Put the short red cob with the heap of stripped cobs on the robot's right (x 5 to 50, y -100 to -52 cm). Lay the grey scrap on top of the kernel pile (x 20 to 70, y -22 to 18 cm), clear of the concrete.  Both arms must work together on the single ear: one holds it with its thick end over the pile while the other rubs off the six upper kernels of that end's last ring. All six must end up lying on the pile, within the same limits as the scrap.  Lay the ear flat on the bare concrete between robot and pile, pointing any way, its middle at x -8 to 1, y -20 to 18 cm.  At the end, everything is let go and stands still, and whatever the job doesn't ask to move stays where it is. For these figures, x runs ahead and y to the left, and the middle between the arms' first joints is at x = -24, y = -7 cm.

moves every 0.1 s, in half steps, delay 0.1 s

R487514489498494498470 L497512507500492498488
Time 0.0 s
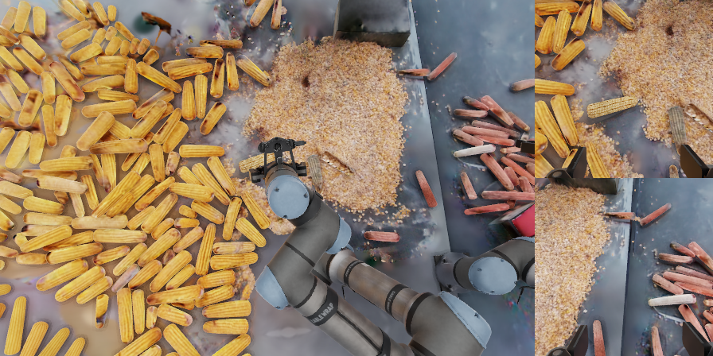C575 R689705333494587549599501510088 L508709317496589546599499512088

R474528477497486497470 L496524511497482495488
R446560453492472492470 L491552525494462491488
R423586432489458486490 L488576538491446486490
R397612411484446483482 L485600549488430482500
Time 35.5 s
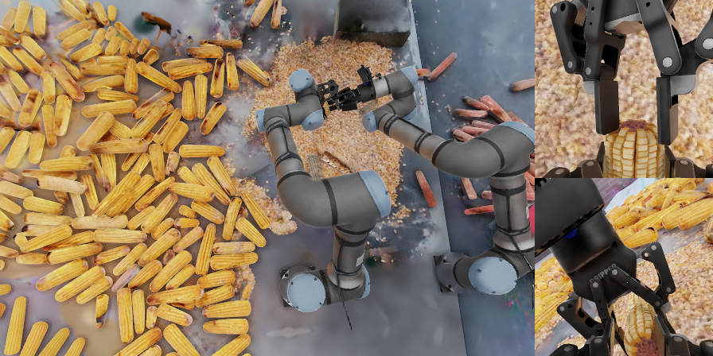C575 R563780400408533478498551586042 L562794400541591508520500402051

R491504488
R495498487
R499492486
R497488488
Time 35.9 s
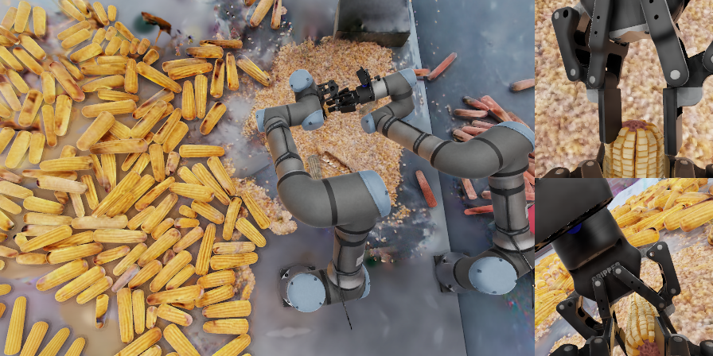C575 R562781399408533479498549587042 L562794400541591507520499402051

R496484491
R495482497
R494480499
R494476501
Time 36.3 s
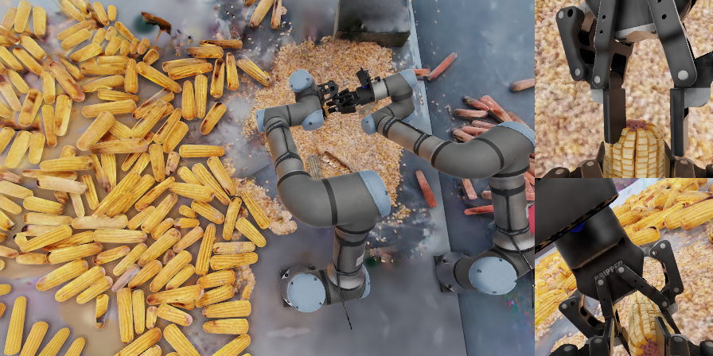C575 R562781398408533479498549587042 L562794400541591507520499402051

R495474503
R503474505
R514476507
R524480507
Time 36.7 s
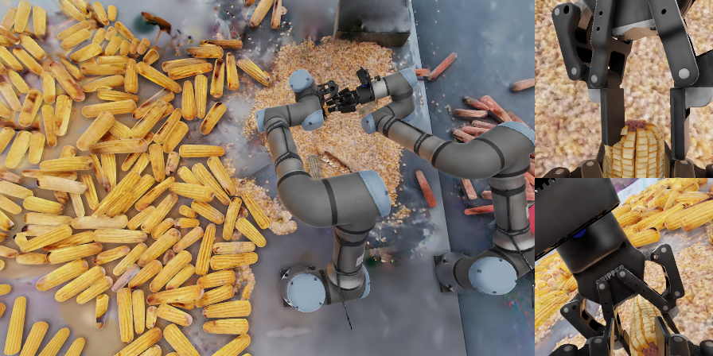C575 R562779399408533479498549587042 L562794400541591507520499402051

R533488509
R528492508
R522494505
R513492503
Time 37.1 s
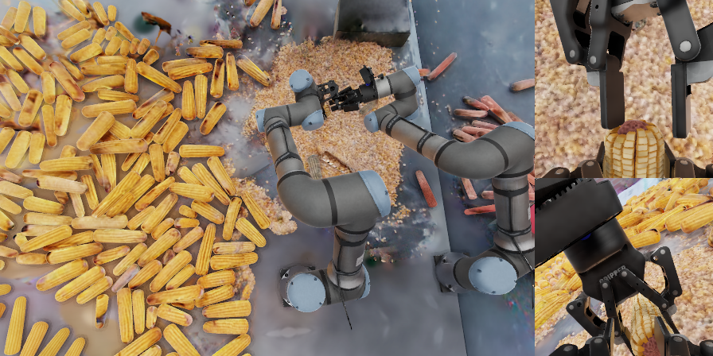C575 R564778399408533479497549587042 L562794400541591507520499402051

R507492503
R504492501
R502494502
R502494502
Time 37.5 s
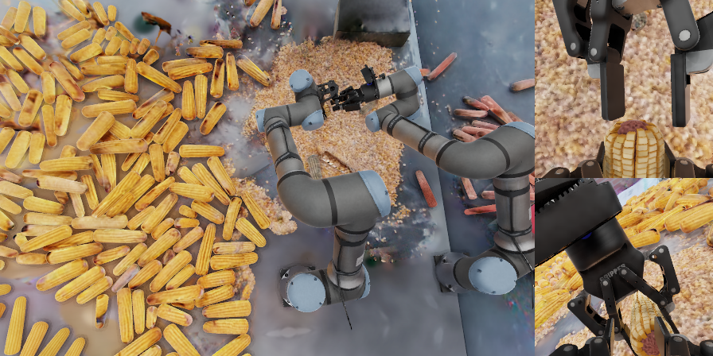C575 R565778400408533479497549587042 L562794400541591507520499402051

R500496502
hold
hold
hold
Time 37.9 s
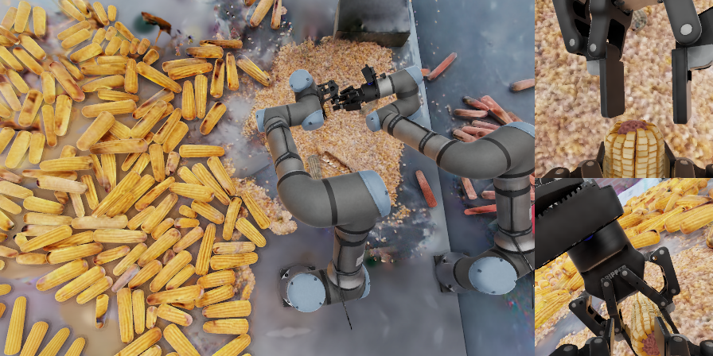C575 R566777400408533479497549587042 L562794400541591507520499402051

hold
R495510495532488507500
R489522488567476513500
R483524488564476512500
R480528486551480509500
R479528488530488505500
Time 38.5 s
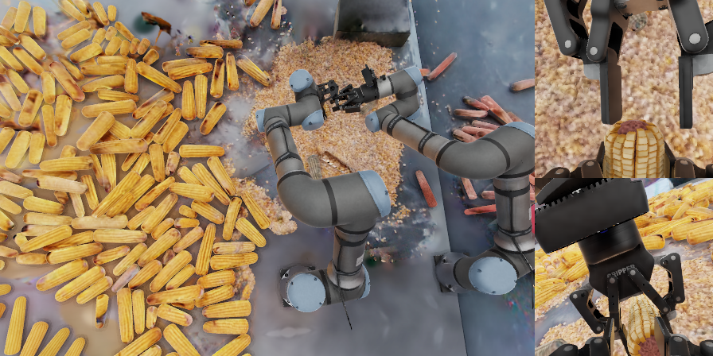C575 R565778399408533479490531594042 L562794400541591508520499402051

R479524490515494503500
R485518489506498501500
R491512486
R496506484
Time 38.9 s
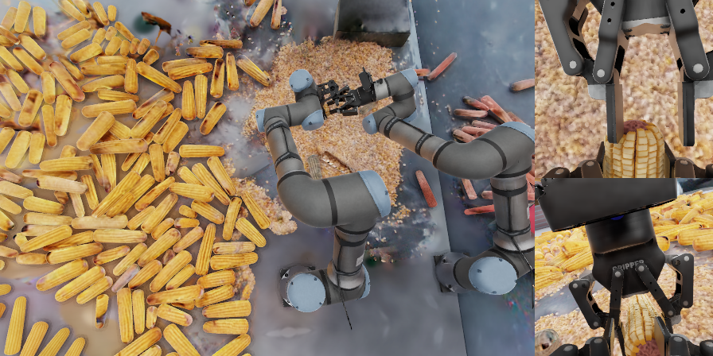C575 R563780398408533479486522597042 L562794400541591508520499402051

R500506482
R500498484
R499494488
R498492492
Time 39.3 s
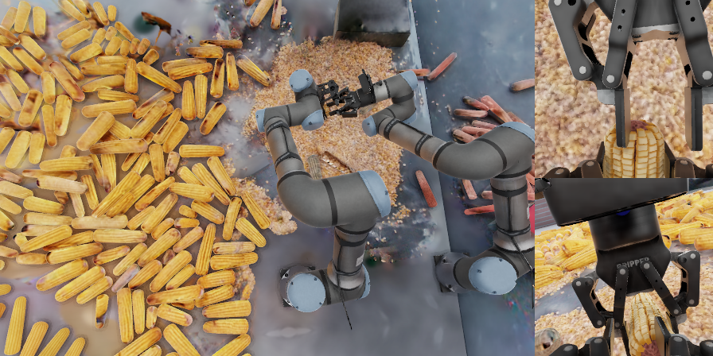C575 R562780396408534479486522597042 L562794400541591507520499402051

R497490495
R495488495
R495486497
R503492495522490505500
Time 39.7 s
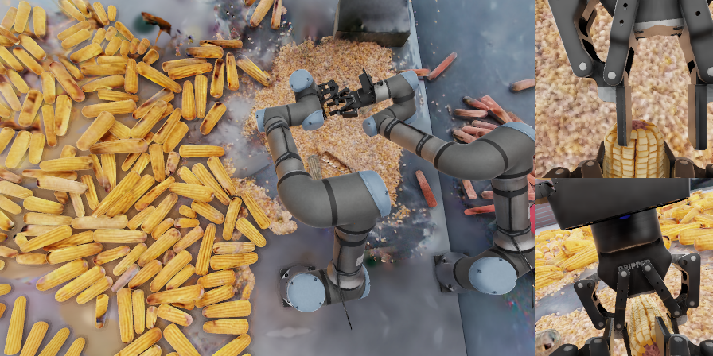C575 R562779396408534479486521597042 L562794400541591507520499402051

R512502497545482510500
R516516496573472516500
R515530494593466520500
R507530494575472515500
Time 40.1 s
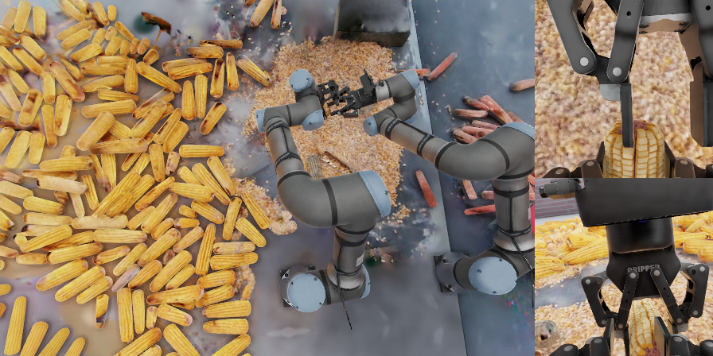C575 R563779396408534479479505598042 L562794400541591508520499402051

R497528495554480512500
R496526493530488505500
R497522488515494503500
R500516484506496501500
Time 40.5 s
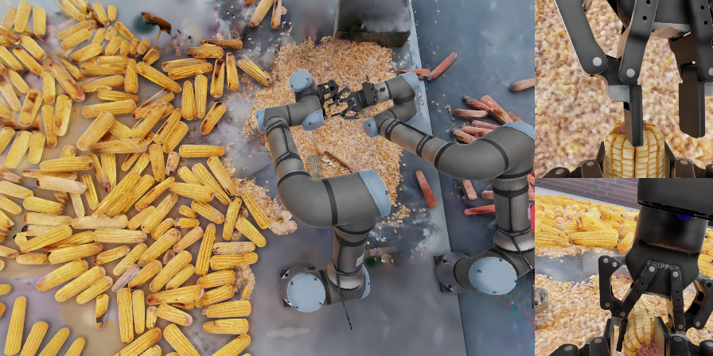C575 R563781395408534479471478593042 L562794400541591508520499402051

R504514481
R504508483
R503502485
R501496487
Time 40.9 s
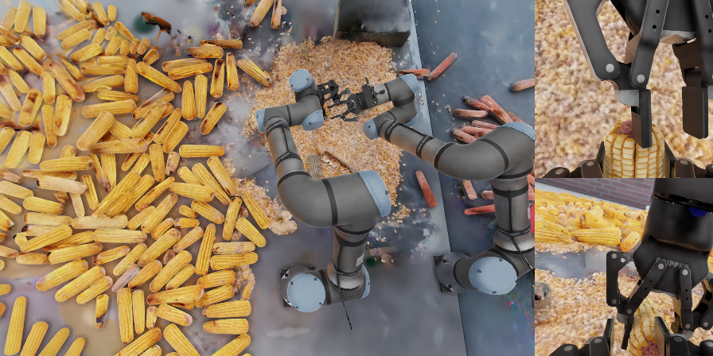C575 R564783394409534479470476592042 L562794400541591507520499402051

R500494490
R498492490
R498490490
R507490496
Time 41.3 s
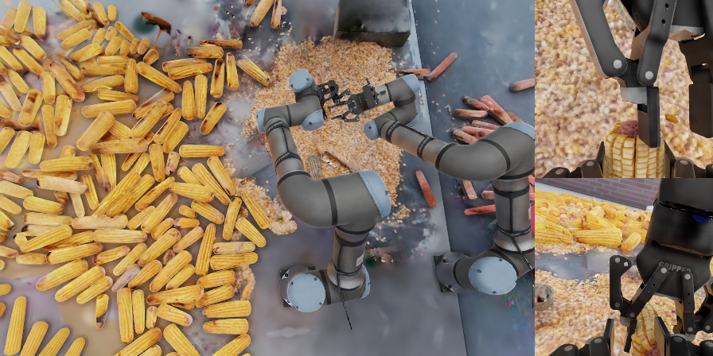C575 R564782393409534479469476592042 L562794400541591507520499402051

R517488502
R524494507
R532498513
R525500511
